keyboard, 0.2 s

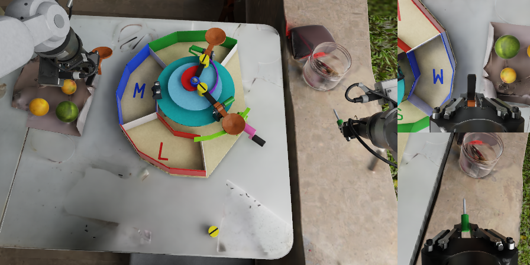R 358 769 319, -1 92 40, 98 -8 20, 14. L -271 749 464, 1 96 27, -100 0 6, 14. Camera 896, 0 93 37, 100 0 0

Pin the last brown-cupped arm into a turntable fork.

R> x14 L> r1 x14
